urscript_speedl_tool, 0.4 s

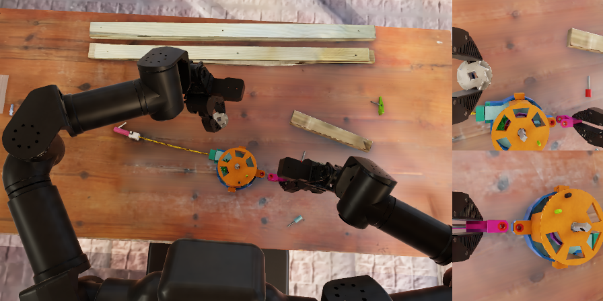R 175 1086 163, -35 93 8, 21 0 98, 16. L -22 997 322, 24 97 -6, -24 -1 -97, 42. Camera 1122, 0 97 23, 100 0 0

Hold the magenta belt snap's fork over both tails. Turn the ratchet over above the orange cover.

speedl(in_tool([0.021, 0.009, -0.013, 0.01, -0.37, -0.01]), a=5) # right
rq_move(255) # right
speedl(in_tool([0.000, 0.000, 0.000, 0.00, 0.00, 0.00]), a=5) # left
rq_move(255) # left
